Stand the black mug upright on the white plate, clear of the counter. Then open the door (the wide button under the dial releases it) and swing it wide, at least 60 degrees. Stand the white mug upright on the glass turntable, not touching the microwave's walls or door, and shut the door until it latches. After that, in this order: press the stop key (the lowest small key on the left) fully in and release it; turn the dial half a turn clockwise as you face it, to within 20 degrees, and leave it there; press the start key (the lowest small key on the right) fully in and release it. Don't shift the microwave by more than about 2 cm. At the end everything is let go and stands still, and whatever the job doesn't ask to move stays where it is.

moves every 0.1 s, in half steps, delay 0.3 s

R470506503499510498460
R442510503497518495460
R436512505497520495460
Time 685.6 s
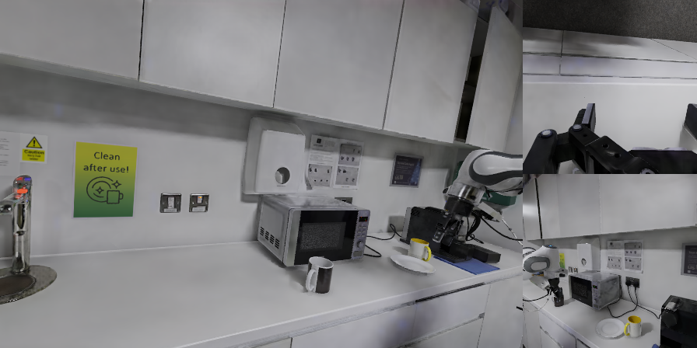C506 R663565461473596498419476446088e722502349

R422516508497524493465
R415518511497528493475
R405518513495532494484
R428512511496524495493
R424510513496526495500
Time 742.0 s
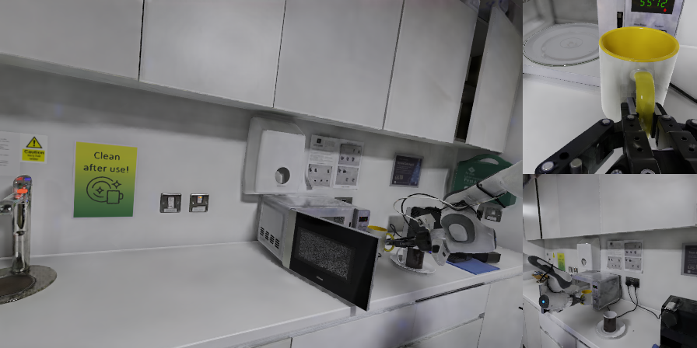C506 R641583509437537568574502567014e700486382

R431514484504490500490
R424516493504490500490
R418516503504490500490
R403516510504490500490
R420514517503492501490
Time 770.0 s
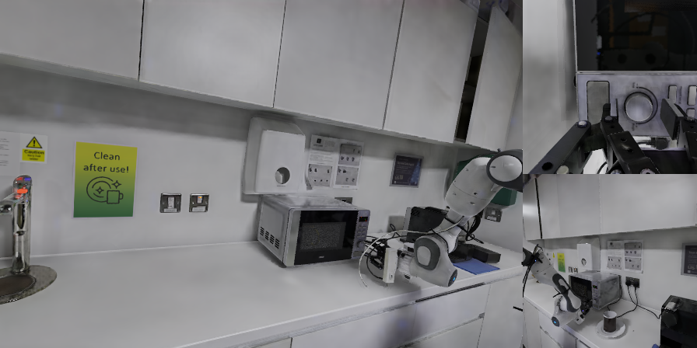C506 R630599533443507582498400507046e680492420

R501492511507502501500
R498492510
R496492511
R497492508
R500492504
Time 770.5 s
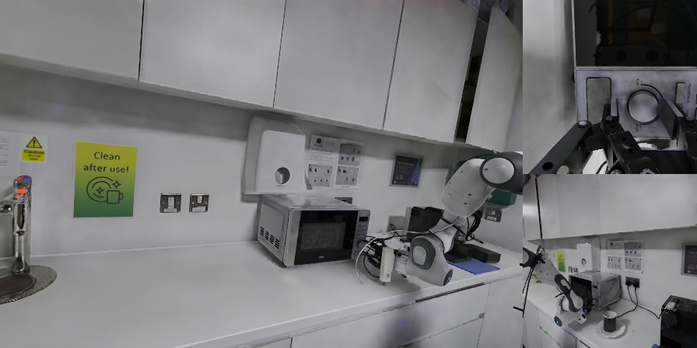C506 R629599537444506583498400506046e678494422

R502494499
R503494497
R503494497
R502494495
R502494495
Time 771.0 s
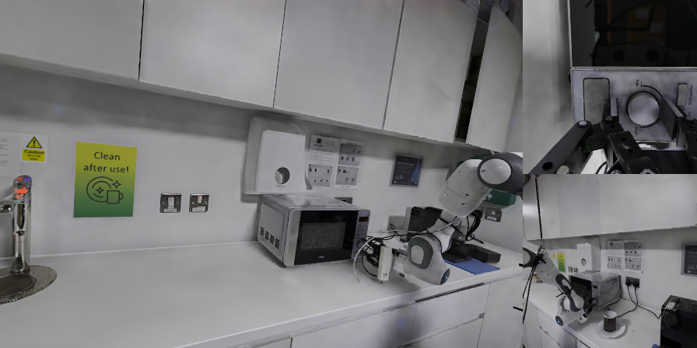C506 R629599538444505583498400505046e678494423

R502494495
R504496494
R504498494
R504498494
R505500496
R505502496
R505502496
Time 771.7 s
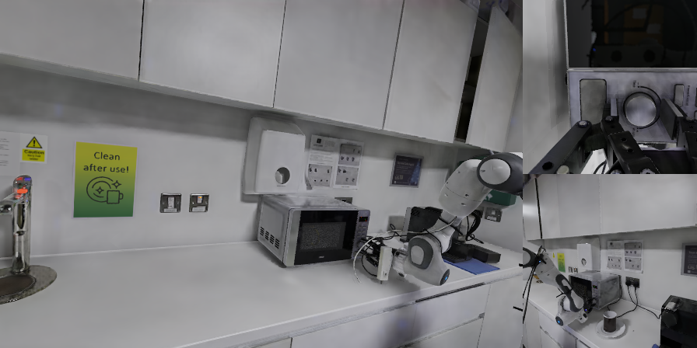C506 R628598538444504583499400503046e678494423

R505502496499500498460
R505502496499500498460
R505502496499500498460
R505502496499500498467
R505502496499500498470
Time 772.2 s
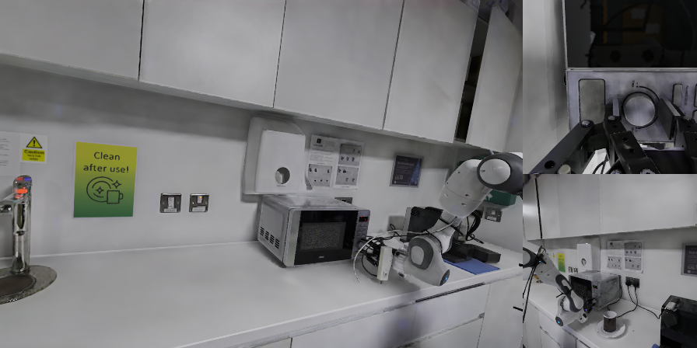C506 R628598538444503583499400503033e678494423

R505502496499500498470
R505502496499500498470
R505502496
R505502496
R505502496
R505502496
R501502502492500510490
R499502507483502521490
R497502508480502524490
R497502508464502550490
R497502508448502573490
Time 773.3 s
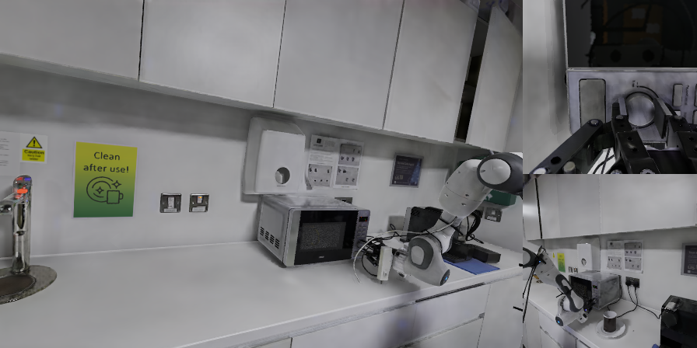C506 R629598538444503583500400504030e678494423

R498502510429504599490
R498502510417504616490
R497504508409504626490
R497504508404504630490
R495504509401504634490
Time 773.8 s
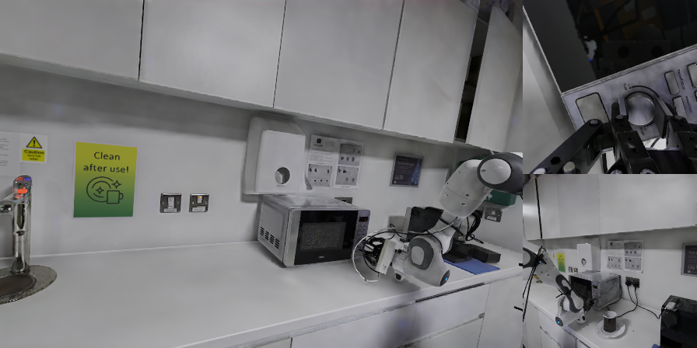C506 R629598538444502583542415531031e678494424

R495504509399502635490
R495504509398502637490
R494504507398502637490
R494504507397500640490
R493504508396500641490
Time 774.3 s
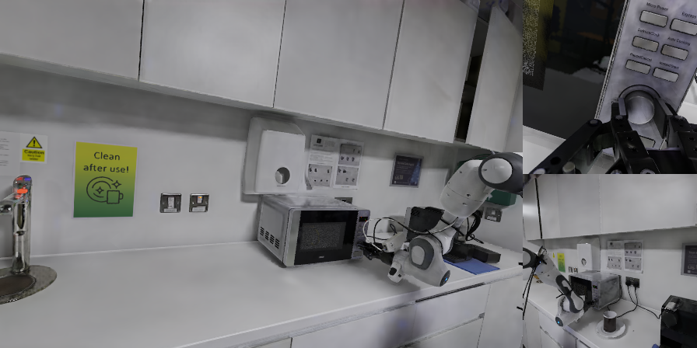C506 R629598538445502583583494555031e680494424

R493504508395500644490
R493504508394500646490
R493504508401500634490
R491504509408500624490
R491502509435498588490
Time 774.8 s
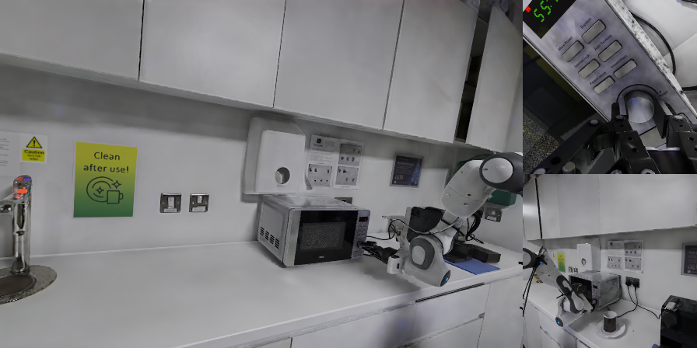C506 R629598538444502583552579533030e681494425

R491502509459498550490e512502508
R491502509477496526490
R491502509483496515490
R491502509487496510490
R491502509488496508490
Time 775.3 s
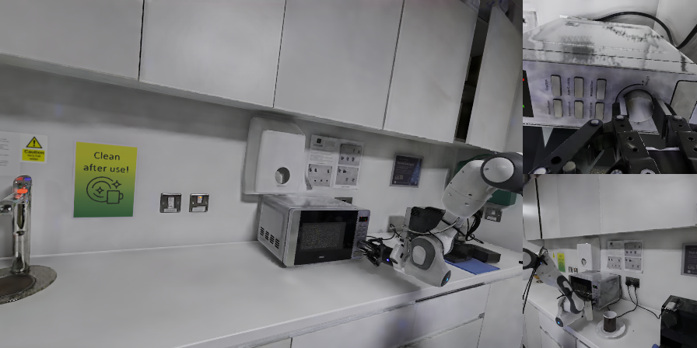C506 R629598538444502583507600502030e683494425

R491502509489496505490
R491502509491496504490
R491502509494498501490
R491502509
R491502509
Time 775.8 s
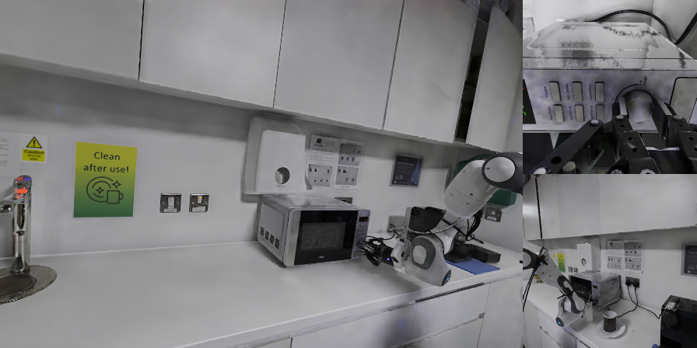C506 R629598538443503582502600498030e684494425

R491502509
R492502510
R491502509
R495502503
R498502496
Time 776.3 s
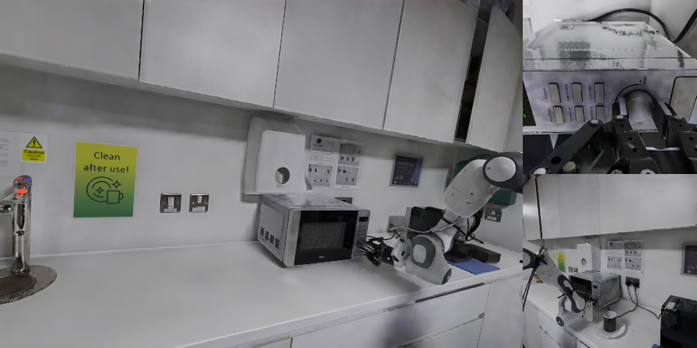C506 R629598538443504582502600496030e684494425

R498502496498500501514
R498502496498500501514
R498502496500500500514
R498498496501500502508
R500494500
R500494500
R500494500
